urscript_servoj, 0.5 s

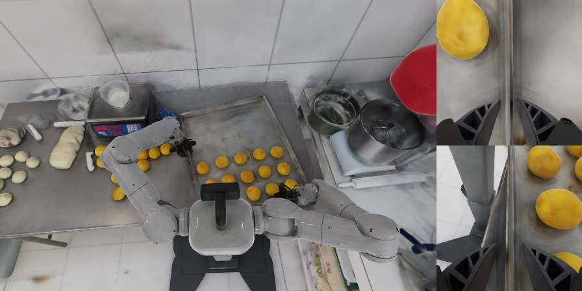R joints -52 33 6 -135 14 -26 38, 135 -264 35, 1 59 -81, 96 23 18, 31. L joints 149 57 -121 -91 -5 -38 -36, 432 179 39, -5 -19 -98, -22 96 -18, 31. Camera -164 -6 1200, 49 1 -87, -3 -100 -2
servoj([-0.9027, 0.5838, 0.1033, -2.3498, 0.2466, -0.4480, 0.6673]) # right
rq_move(166) # right
servoj([2.5991, 0.9927, -2.1155, -1.5839, -0.0883, -0.6599, -0.6212]) # left
rq_move(166) # left

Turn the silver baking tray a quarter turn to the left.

servoj([-0.9072, 0.5570, 0.0893, -2.3525, 0.2271, -0.4261, 0.6490]) # right
rq_move(168) # right
servoj([2.6202, 0.9998, -2.1184, -1.5797, -0.0735, -0.6427, -0.6072]) # left
